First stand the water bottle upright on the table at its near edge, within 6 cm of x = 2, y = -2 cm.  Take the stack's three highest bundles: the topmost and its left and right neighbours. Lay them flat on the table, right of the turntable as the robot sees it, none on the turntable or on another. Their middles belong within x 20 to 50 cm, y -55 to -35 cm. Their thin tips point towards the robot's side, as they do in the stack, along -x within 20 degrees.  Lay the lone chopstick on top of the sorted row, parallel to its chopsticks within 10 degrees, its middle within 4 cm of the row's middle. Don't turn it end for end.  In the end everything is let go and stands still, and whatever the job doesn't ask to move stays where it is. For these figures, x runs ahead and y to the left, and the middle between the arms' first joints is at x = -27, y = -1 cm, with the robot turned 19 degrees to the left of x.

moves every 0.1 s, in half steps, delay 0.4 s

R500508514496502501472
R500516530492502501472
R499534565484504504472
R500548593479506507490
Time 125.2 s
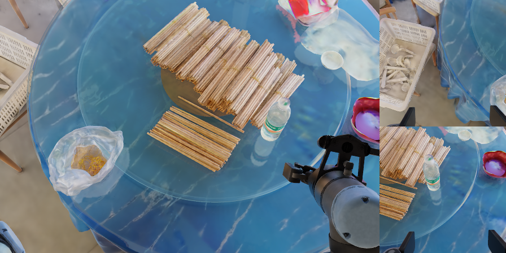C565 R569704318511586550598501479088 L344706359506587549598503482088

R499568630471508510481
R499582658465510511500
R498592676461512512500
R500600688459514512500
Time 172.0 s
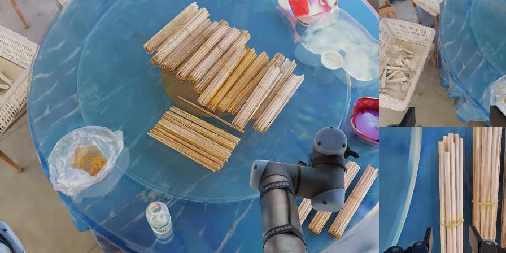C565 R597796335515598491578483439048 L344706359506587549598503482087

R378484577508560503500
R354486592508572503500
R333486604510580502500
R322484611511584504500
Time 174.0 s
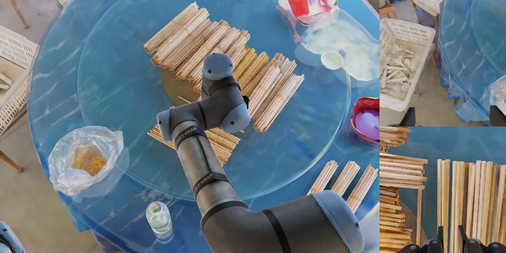C565 R518787387501600499452500412021 L344706359506587549598503482087

R431560607
R452574584
R472572555
R485564535
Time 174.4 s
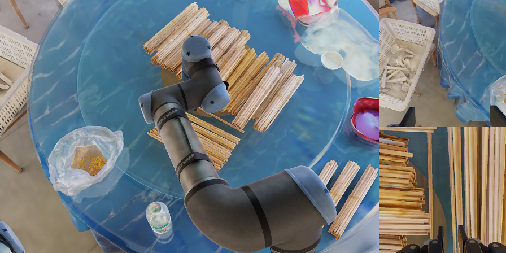C565 R503789405500600500448500415021 L344706359506587549598503482087

R493546519
R496528511
R497516507
R499508504
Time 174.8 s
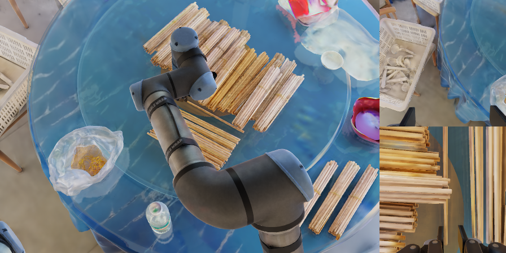C565 R497798414501600499448500415021 L344706359506587549598503482087

R498504502
hold
hold
hold
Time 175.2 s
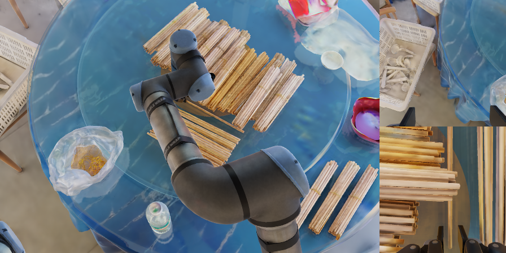C565 R497801415501600499448500415021 L344706359506587549598503482087

hold
R498506500
R498512500502502500500
R498518500
R500522500
R500522498
R500518498
R500512498
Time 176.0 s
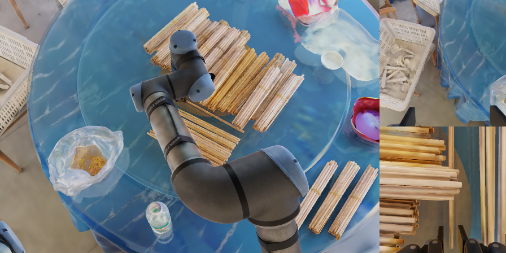C565 R497802416500600500447500415021 L344706359506587549598503482087

R500508498
R500506498
R500504498
hold
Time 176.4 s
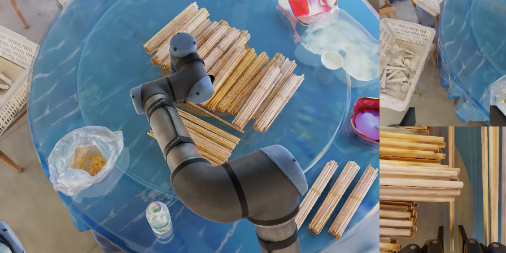C565 R497804416501600501447501415021 L344706359506587549598503482087

hold
R502500500498500500479
R502498500500500500479
R500498500500500500479
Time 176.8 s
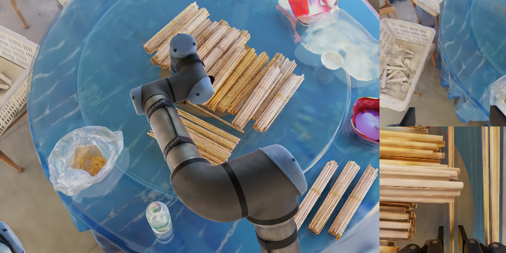C565 R497805416501600500447501415021 L344706359506587549598503482087

hold
R500498500500500500488
hold
hold
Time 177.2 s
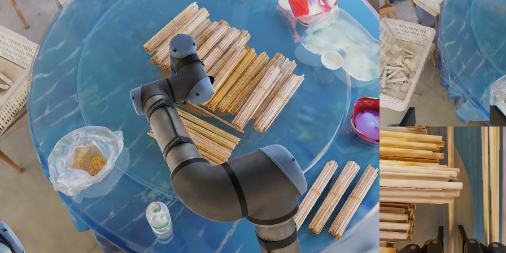C565 R497805415501600500447500415012 L344706359506587549598503482087

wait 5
R500490502
R500482500
R500476500
R500474500
R500480500
R500486500
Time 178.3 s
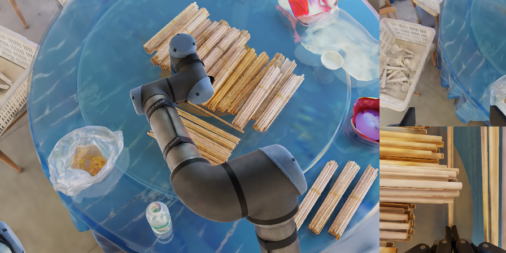C565 R497805415501600500447500415004 L344706359506587549598503482087

R500492500
R500494500
hold
hold
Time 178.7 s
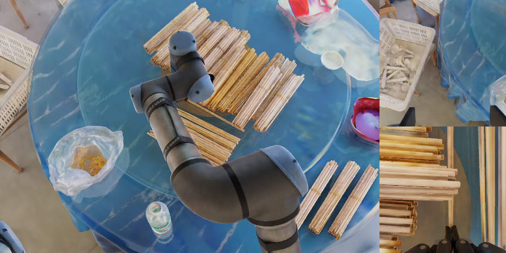C565 R497802415501600500447500415004 L344706359506587549598503482087

hold
hold
hold
R494498489
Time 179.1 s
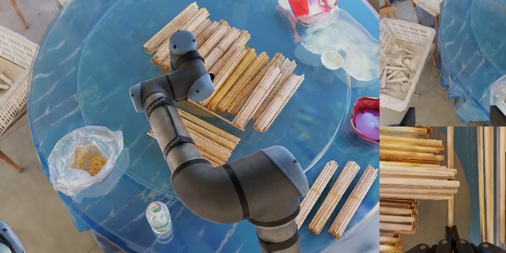C565 R497801415501600500447500415004 L344706359506587549598503482087

R486494476500498500496
R471488452500496500496
R458482431500494500496
R447480415500494500496
R439480404500492500496
R439486402
R441492404
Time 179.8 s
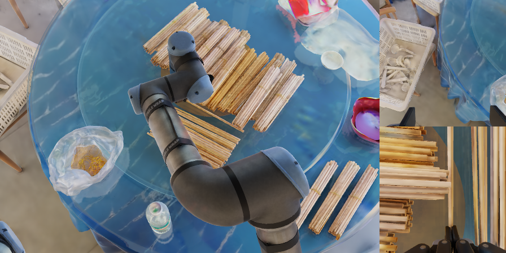C565 R495800412501600500448501415004 L344706359506587549598503482087

R451500418
R459508431
R471516452
R479522467
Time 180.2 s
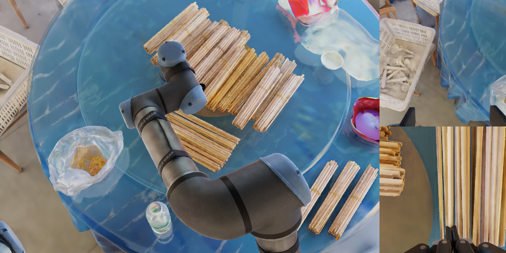C565 R488798402501600500450501413004 L344706359506587549598503482087

R487520480
R492514487
R497510492
R497506496
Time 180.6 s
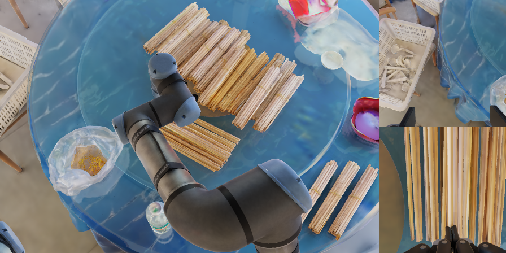C565 R483798394501600500451501413004 L344706359506587549598503482087

R500504498
hold
hold
R500502498500502500514
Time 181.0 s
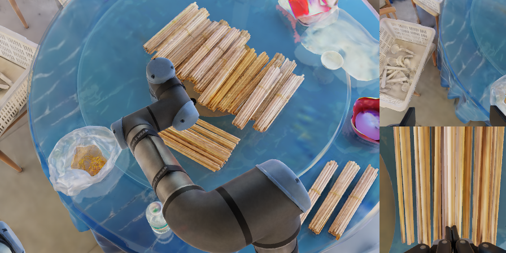C565 R482800392501600500451501413004 L344706359506587549598503482087

R500500498500500500512
R500484500500500500540
R500466500500500500540
R500432500500500500540
R498402502500500500540
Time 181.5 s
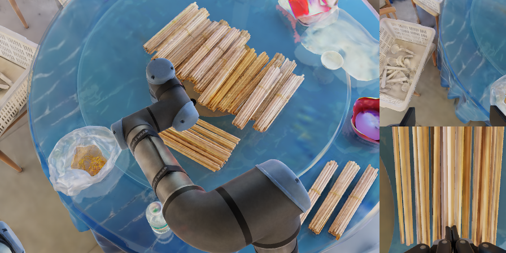C565 R482800392501600500451501413004 L344706359506587549598503482087

R498390502500500500540
R500386500500500500540
R500404500500500500540
R500422500500500500535
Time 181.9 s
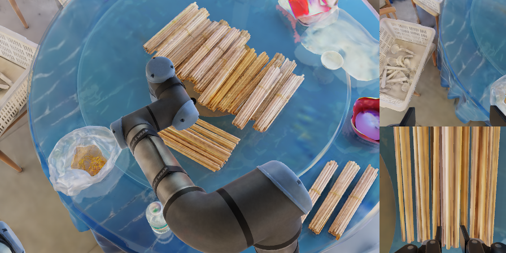C565 R482795391501600500450500413041 L344706359506587549598503482087

R500446500500500502526
R500466502500500502515
R500480502
R500488502
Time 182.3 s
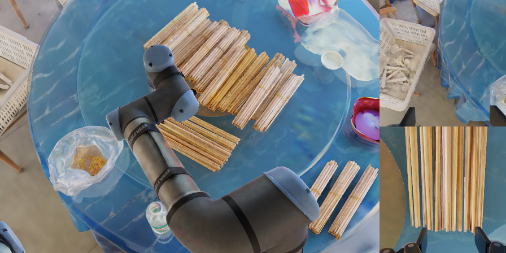C565 R482783391501600500450500413073 L344706359506587549598503482087

R500494502
R500496502
hold
hold
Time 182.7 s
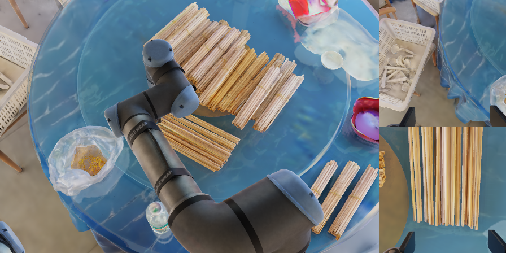C565 R482780391500600500450500413087 L344706359506587549598503482087

hold
hold
hold
hold
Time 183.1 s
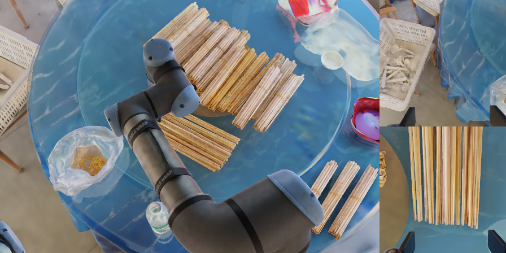C565 R482779392500600500450500413087 L344706359506587549598503482087

hold
hold
hold
hold
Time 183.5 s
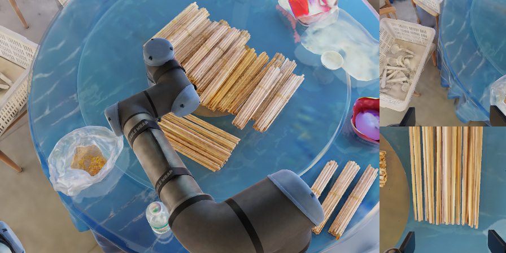C565 R482779392500600500450500413087 L344706359506587549598503482087

hold
hold
hold
hold
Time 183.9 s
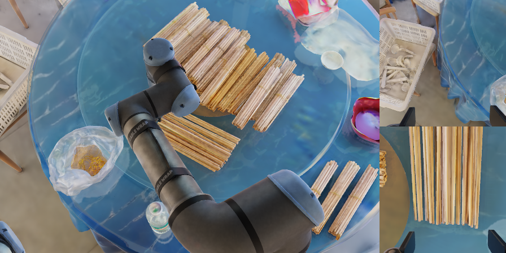C565 R482779392500600500450500413087 L344706359506587549598503482087

hold
hold
hold
hold
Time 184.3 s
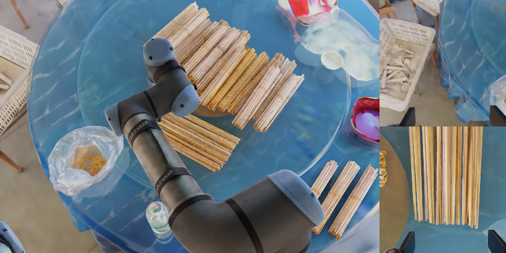C565 R482779392500600500450500413087 L344706359506587549598503482087

done
